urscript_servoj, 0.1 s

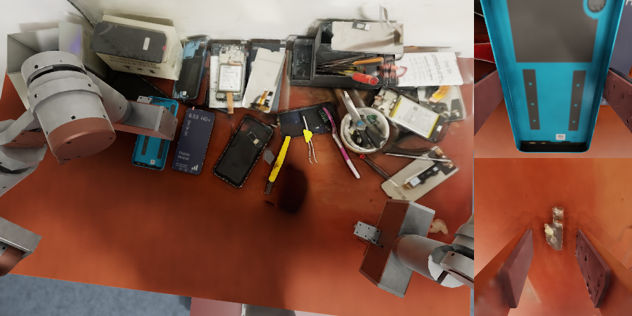R joints 137 -78 -134 -101 46 123 -14, 327 -185 31, 0 0 -100, 95 -32 0, 32. L joints -131 -72 145 -98 -44 106 -52, 509 310 84, 0 1 -100, -11 -99 -1, 76. Camera 399 61 661, 11 9 -99, 9 -99 -8
servoj([2.3872, -1.3603, -2.3407, -1.7608, 0.8113, 2.1406, -0.2445]) # right
rq_move(157) # right
servoj([-2.2796, -1.2491, 2.5322, -1.7082, -0.7739, 1.8537, -0.8996]) # left
rq_move(23) # left

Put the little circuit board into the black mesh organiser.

servoj([2.3855, -1.3592, -2.3439, -1.7574, 0.8100, 2.1351, -0.2454]) # right
rq_move(161) # right
rq_move(40) # left
